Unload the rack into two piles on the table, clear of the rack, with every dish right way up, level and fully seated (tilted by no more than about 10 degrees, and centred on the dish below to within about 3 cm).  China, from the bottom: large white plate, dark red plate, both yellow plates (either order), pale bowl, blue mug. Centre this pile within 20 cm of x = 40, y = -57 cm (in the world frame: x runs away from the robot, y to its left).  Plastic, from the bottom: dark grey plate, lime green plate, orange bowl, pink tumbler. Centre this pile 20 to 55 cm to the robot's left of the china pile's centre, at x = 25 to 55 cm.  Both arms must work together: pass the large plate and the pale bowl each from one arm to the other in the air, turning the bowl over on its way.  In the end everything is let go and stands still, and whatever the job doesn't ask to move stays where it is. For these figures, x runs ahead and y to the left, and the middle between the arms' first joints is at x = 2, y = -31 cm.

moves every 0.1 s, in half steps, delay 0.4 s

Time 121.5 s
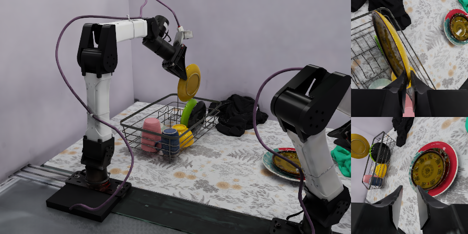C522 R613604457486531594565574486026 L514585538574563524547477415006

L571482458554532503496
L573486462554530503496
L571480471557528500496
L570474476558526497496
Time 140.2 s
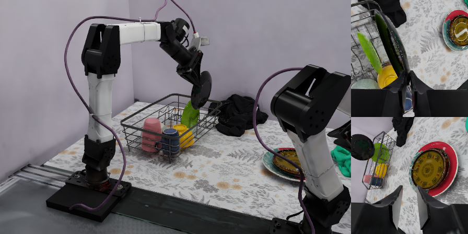C522 R613604457486531594565574486026 L525589531566570527558475423006

L511494457561530511496
L512490464562528511496
L513492467562528509496
L512496470562528509496
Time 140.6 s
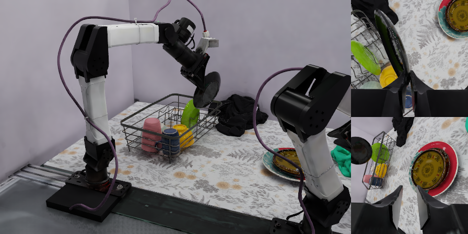C522 R613604457486531594565574486026 L528588517567568529542497409006

L514500474562528509496
L514504478562528509496
L518504481561528507496
L517506485561528507496
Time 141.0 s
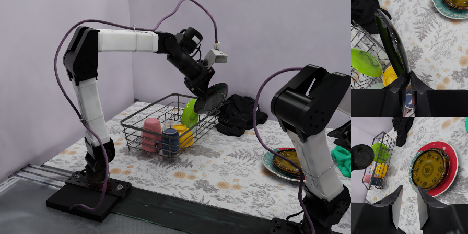C522 R613604457486531594565574486026 L529594507565569531523520405006

L519508489560528505496
L518510492558528506496
L519514493557528504496
L521514497557528504496
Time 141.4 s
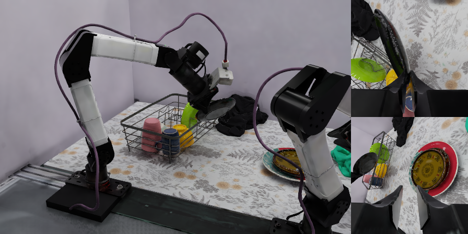C522 R613604457486531594565574486026 L530602499564570533502541409006

L522520499556530502496
L524524504556530502496
L525530506557530504496
L525532511554528503496
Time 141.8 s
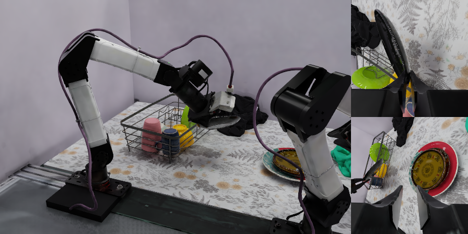C522 R613604457486531594565574486026 L531612493563569535480558421006

L526522512549524501496
L526508514543520498496
L527484516533512491496
L526480514528510489496
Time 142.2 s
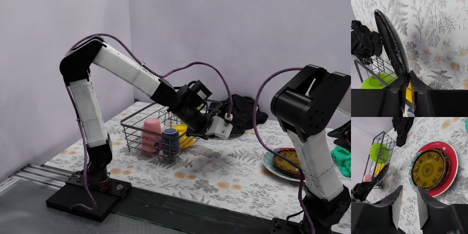C522 R613604457486531594565574486026 L531623491563568538462570439006

L522482514524506489496
L518490514522504490496
L514494511519504493496
L514490511518504492496
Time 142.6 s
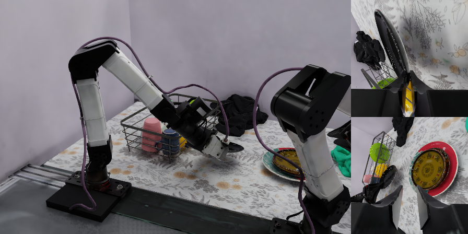C522 R613604457486531594565574486026 L532630490564566540451574455006

L516486510517502490496
L514486511515502491496
L513488509516502492496
L512482512514500491496
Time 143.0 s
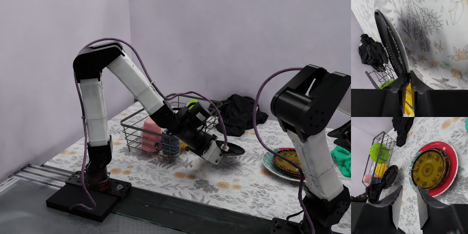C522 R613604457486531594565574486026 L532633491565564541448576462006

L512478512511500490496
L511474510510498489496
L511472510508498489496
L510474511508496489496
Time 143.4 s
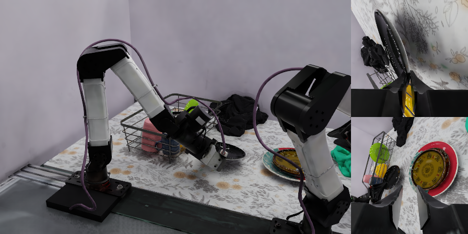C522 R613604457486531594565574486026 L533635490565564541446577466006

L509474509509496491496
L509476509507496492496
L505482506506498493496
L504486505
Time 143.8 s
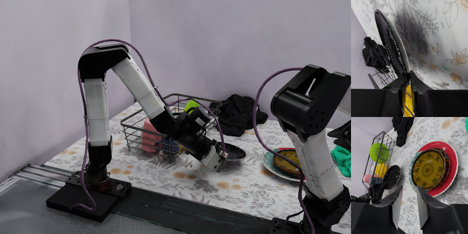C522 R613604457486531594565574486026 L533635491566563541447578467006

L504490503
L500494500
hold
hold
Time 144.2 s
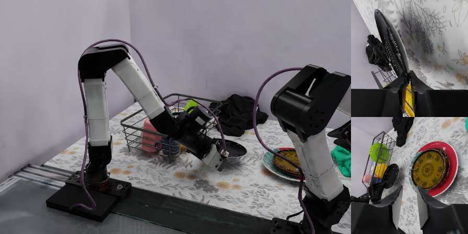C522 R613604457486531594565574486026 L534633492567560544449580469006

hold
hold
hold
hold
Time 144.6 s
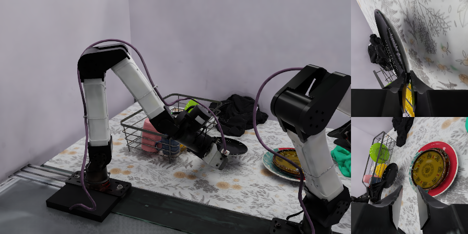C522 R613604457486531594565574486026 L534632492568558544450581469006

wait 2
L500520500502500499496
L500534500505502497496
L500544500506502495496
L503536501505502497496
L508522503506502493496
L514508502507500490496
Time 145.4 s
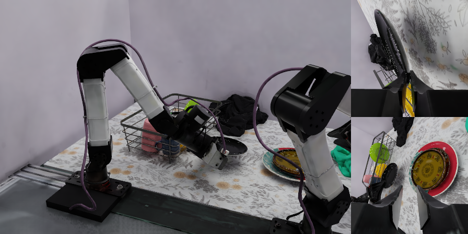C522 R613604457486531594565574486026 L534633492569558544451582470006

L512512503507500490496
L505520502506500495496
L505520502506500495496
L505518502506500495496
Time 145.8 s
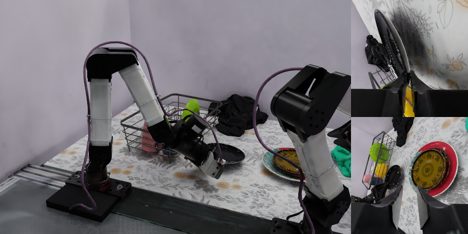C522 R613604457486531594565574486026 L532639492568558544450582471006

L507516501506502495496
L505510502505502496496
L505504502
L505500502
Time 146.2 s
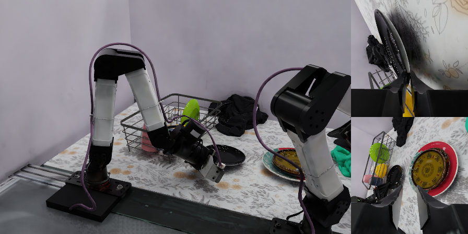C522 R613604457486531594565574486026 L533641492570554546453584473006

L505502502
L504506503
L501506502
L501506502
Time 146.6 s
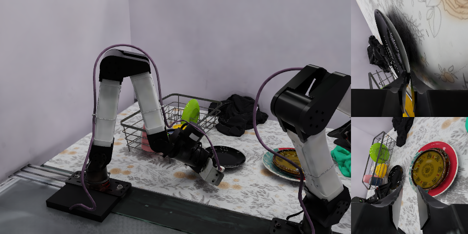C522 R613604457486531594565574486026 L533643492572552546454585475006

hold
hold
hold
hold
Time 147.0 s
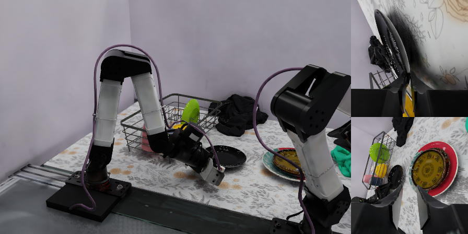C522 R613604457486531594565574486026 L534643492572552546454585475006

hold
L503496501498498501518
L505492502499498503518
L503488501493498510516
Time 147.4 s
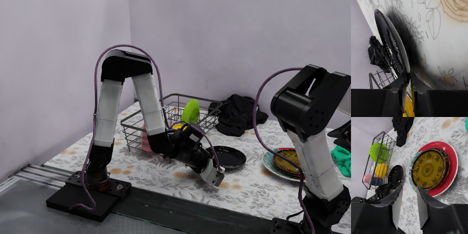C522 R613604457486531594565574486026 L534643492572552546454585476006

L502486499491500518500
L492480493483500526500
L482480486479500532500
L467482482473498532500
L452486478471494533500
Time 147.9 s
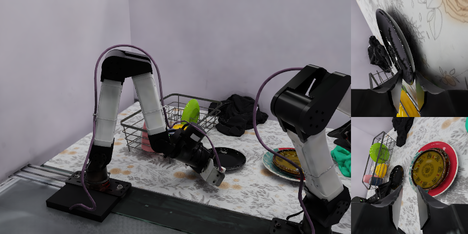C522 R613604457486531594565574486026 L534643492571553546453585476022

L444482480466488527500
L442476481465482519500
L449470486458474509500
L453470493453466504500
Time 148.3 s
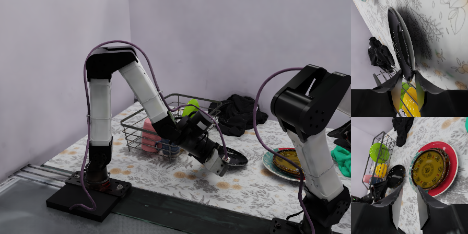C522 R613604457486531594565574486026 L535635491567560544447580472022

L456470501450462501500
L457470502449460500500
L455470503446460499500
L456468505446460497500
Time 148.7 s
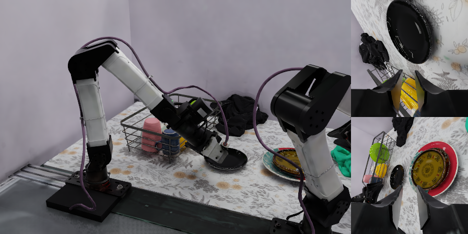C522 R613604457486531594565574486026 L531628490562567541447574458022

L458466509446460497500
L459466511445462495500
L459466512445462495500
L459466512445462495500
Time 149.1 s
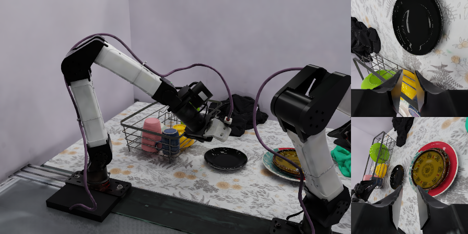C522 R613604457486531594565574486026 L528621493558572539461566436022

L460464514446464492500
L460466514446464492500
L460474519444464493500
L463478520442466494500
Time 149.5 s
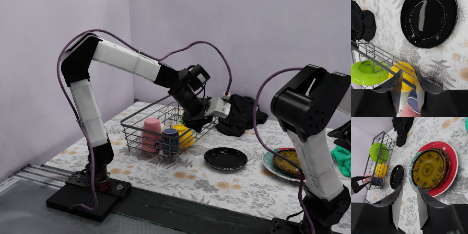C522 R613604457486531594565574486026 L524615499555575536480554418022

L466484522441466492500
L465486521441466492500
L466488522440466490500
L470486525439466489500
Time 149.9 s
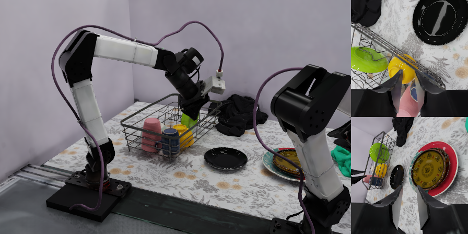C522 R613604457486531594565574486026 L520607506554577533502538408022

L471488529441468488500
L471492529440468486500
L474494530440468486500
L475496532440468484500
